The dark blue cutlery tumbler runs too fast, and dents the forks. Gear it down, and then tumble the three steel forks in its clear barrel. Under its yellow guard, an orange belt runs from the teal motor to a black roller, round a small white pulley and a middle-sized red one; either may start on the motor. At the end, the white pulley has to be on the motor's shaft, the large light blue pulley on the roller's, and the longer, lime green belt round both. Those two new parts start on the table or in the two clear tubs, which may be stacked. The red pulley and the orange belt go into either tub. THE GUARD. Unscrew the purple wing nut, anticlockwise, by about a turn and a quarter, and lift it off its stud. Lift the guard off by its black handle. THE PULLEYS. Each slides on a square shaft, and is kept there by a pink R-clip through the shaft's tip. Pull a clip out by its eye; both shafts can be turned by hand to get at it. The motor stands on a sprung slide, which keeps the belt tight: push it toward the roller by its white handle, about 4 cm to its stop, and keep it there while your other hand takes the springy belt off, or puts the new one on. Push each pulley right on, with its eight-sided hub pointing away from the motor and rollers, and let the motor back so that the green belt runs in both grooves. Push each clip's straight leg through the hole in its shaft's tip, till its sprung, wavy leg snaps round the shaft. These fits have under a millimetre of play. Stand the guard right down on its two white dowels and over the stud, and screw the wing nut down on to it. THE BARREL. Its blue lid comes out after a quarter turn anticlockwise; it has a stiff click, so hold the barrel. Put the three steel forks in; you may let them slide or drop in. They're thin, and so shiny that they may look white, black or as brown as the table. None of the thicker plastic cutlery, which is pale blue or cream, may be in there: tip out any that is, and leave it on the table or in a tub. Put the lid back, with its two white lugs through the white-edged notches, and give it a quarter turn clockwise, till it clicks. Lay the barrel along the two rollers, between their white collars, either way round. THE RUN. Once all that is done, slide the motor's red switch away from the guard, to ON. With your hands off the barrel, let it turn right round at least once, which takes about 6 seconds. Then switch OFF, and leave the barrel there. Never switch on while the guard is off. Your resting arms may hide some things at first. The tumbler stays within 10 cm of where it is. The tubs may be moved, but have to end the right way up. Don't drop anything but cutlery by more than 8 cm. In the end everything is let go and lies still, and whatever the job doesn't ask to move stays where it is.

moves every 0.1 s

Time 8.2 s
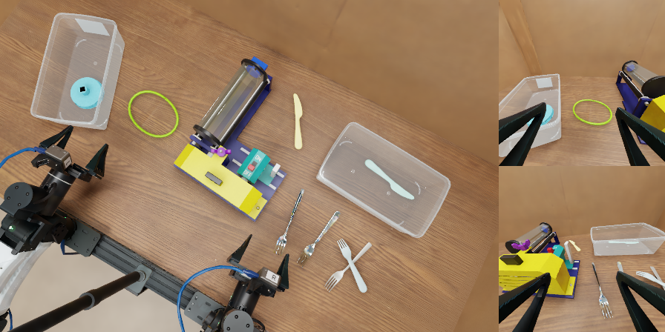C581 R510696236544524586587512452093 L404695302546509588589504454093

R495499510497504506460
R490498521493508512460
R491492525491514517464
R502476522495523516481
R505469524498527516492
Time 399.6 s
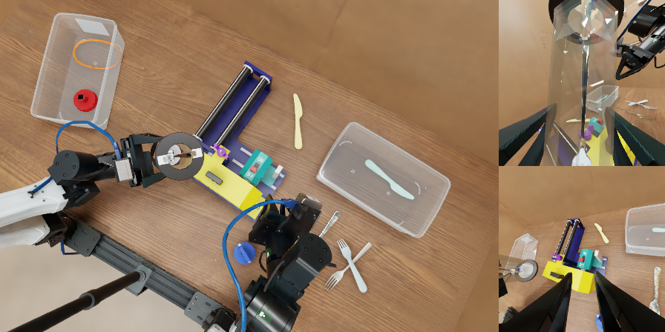C581 R514674262497564577587539470032 L463668284598481511516526405064

R523512497490502497500
R523514496490503497500
R525515496489503497500
R524512496490503497500
R526515495488503497500
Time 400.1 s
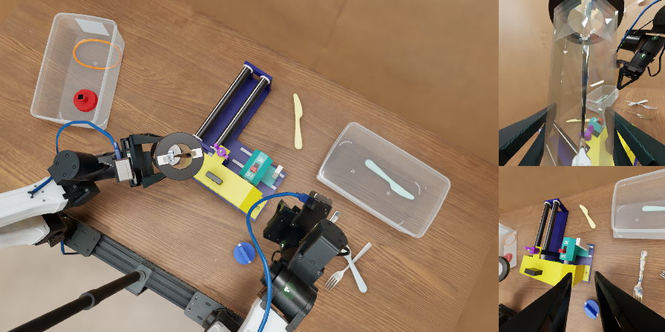C581 R521687259498579561585534459032 L463668284598481511516526405064

R528516494487503497500
R527514495489503497500
R529516494488503497500
R530516492488503497500
R529514493489503497500
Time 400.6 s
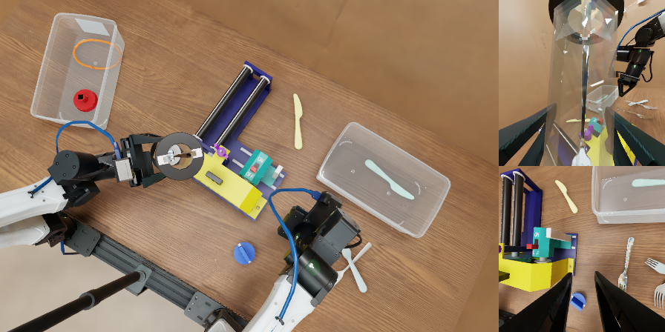C581 R529700255498590543583525450032 L463668284598481511516526405064

R530516490488503497500
R531517489487503498500
R531516490487503498500
R532517489487503498500
R533517488487503497500
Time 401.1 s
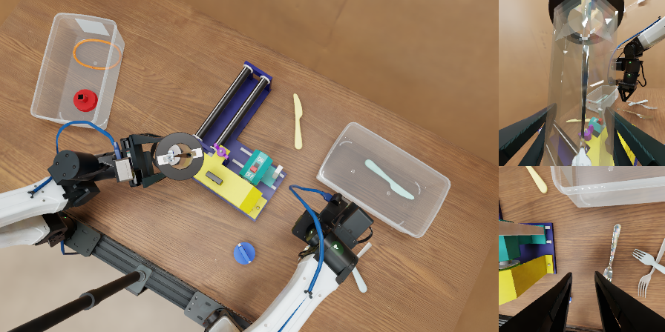C581 R538712249497597523581516443032 L463668284598481511516526405064

R533516487487503497500
R532517487487503498500
R530515489488503498500
R528512490490503498500
R525509492492503498500
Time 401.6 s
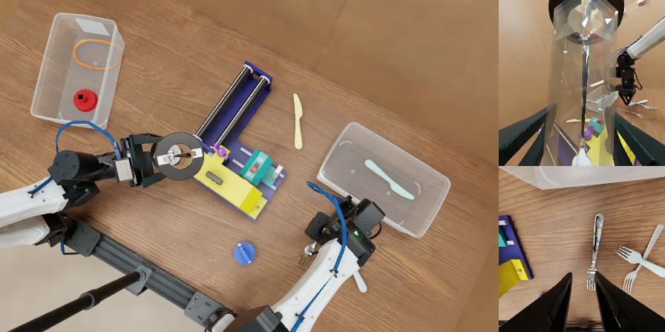C581 R546723243496600504579506439032 L463668284598481511516526405064

R521503495495502497500
R516502498497502497500
R513502500499501498500
R512503501
R512504502500501498500
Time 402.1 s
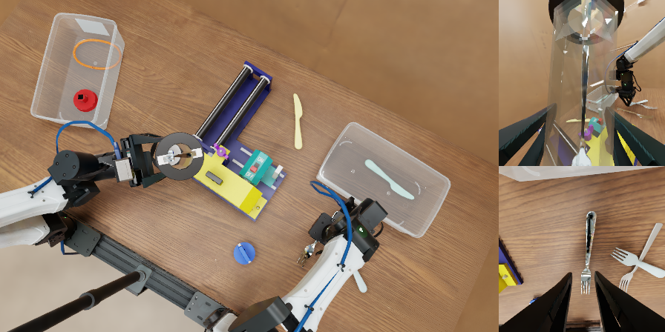C581 R549727241496600499578502438032 L463668284598481511516526405064

R511504502
R509505501
R508506500
R506505499
R504504498
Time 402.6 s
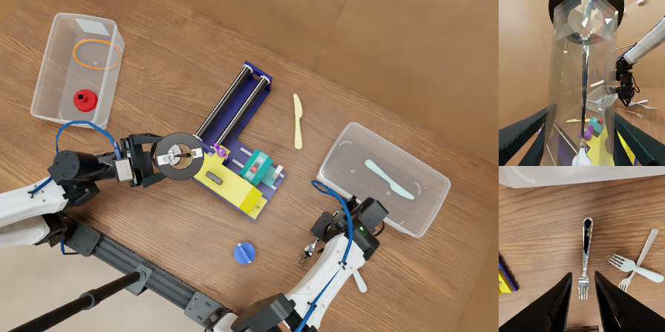C581 R551728242498600500579501438032 L463668284598481511516526405064

R503504497
R502503497
R502503497
R502503497
R502503498
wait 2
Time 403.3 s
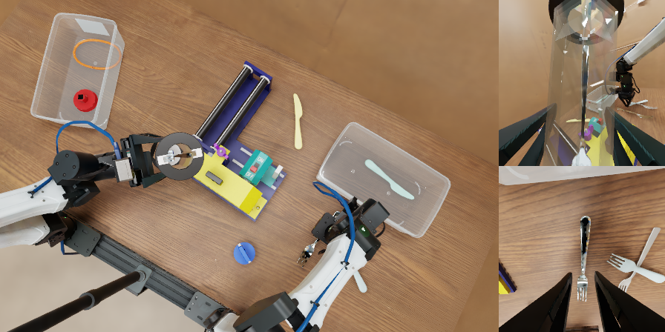C581 R551729241498600499578501437032 L463668284598481511516526405064

hold
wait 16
R497508496500503500493
R494516492500506500493
R489522486500507502500
R484523482499508504500
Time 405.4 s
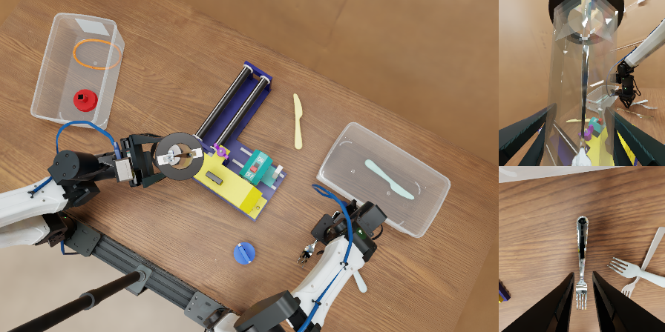C581 R552734240499600500576501435026 L463668284598481511516526405064

R487514487499507503500
R490511492500505502500
R492510496500503501500
R491511496500503502500
R490512495499502502500
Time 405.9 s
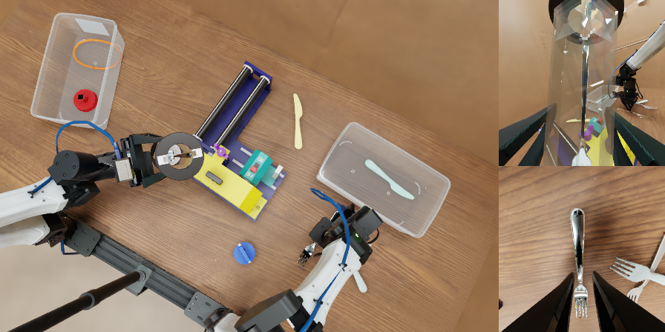C581 R551737239500600501574501433026 L463668284598481511516526405064

R490511495499502503500
R489512494498502503500
R490514494499502503500
R489515494498502503500
R488513494498502504500
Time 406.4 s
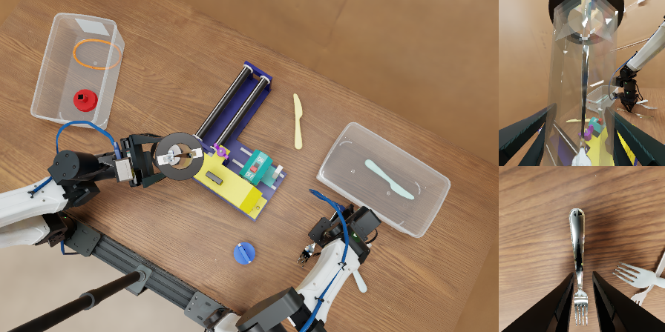C581 R551740239500600501574501433026 L463668284598481511516526405064

R489510494498502504500
R490508495499502503500
R490507495499502503500
R490507495499502503500
R489507494499502503500
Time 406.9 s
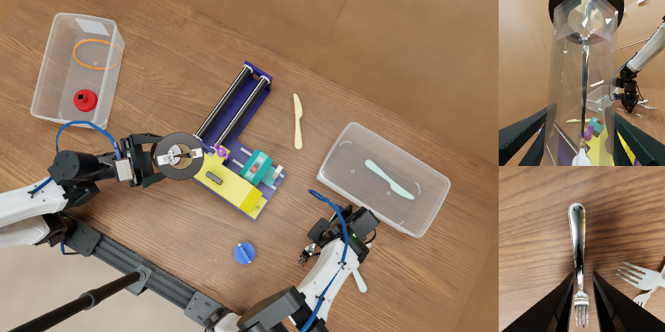C581 R550741238499600500574501432026 L463668284598481511516526405064

R492505496499502503500
R495502499
R496501500
R497501500
R497501500500500501473
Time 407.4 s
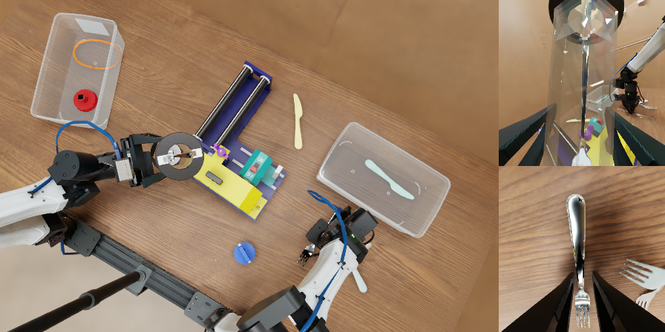C581 R550742237498600500573501431018 L463668284598481511516526405064

R496501500500500501473
R496501500500500501492
R496501499500500501492
R497501499500500501492
R497501499
R497501499
R497501499
R497501499
R497501499
R497501499
R497501499
R497501499
R497489499
R497478499
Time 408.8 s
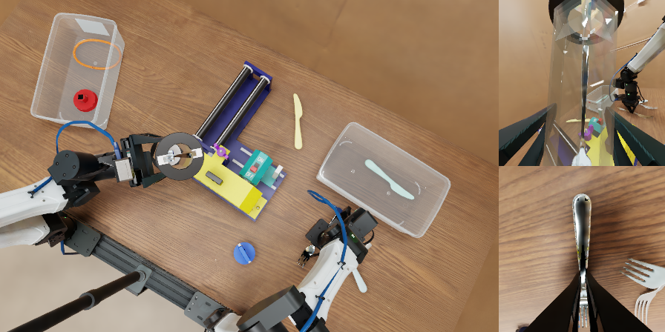C581 R548741237496600499572502431008 L463668284598481511516526405064

R499466502
R505457508504499496492
R505441521511498491492
R501427531518497489492
R491420537522496489492
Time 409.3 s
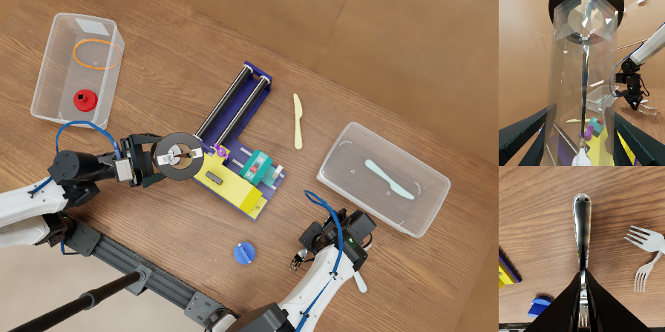C581 R541728237492600502573507432008 L463668284598481511516526405064

R485420539524496489492
R481422538525496491492
R478422536525496492492
R477421535525496492492
R476419534526496492492
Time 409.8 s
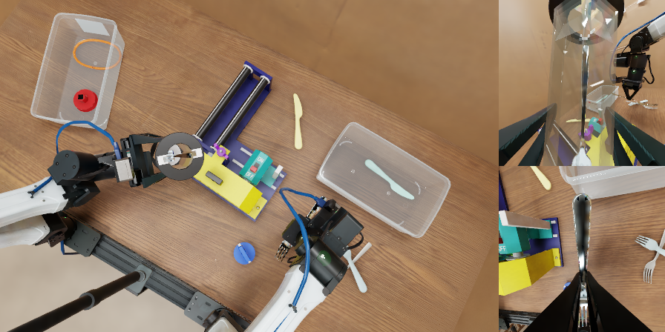C581 R530704248497596527577519440008 L463668284598481511516526405064

R474417531528496492492
R473416528529496493492
R472415524530495493492
R472414521530495493492
R473415518531494493492
